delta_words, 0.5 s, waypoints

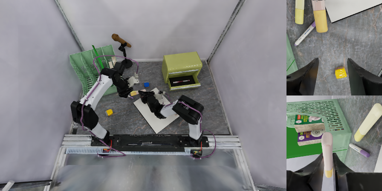R -49 843 506, -34 21 92, 6 98 -20, 15. L -145 771 455, 41 91 8, 24 -2 -97, 47. Camera 948, -3 87 49, 100 3 0

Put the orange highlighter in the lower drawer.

R right 114 away 23 tipnear 26 cw 10 tipright 2 close 15 L right 3 down 3 away 9 tipaway 2 cw 3 tipright 1 open 1
